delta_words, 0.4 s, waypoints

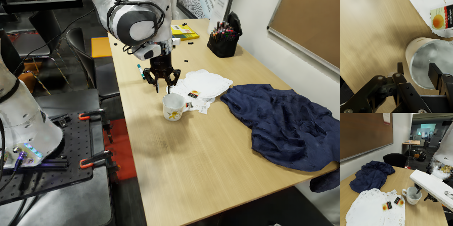R 3 455 558, 11 99 0, 98 -11 -17, 42. Camera 581, 5 72 69, 100 -6 0

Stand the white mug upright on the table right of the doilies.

R left 4 up 1 near 9 tipnear 1 tipleft 1 open 1
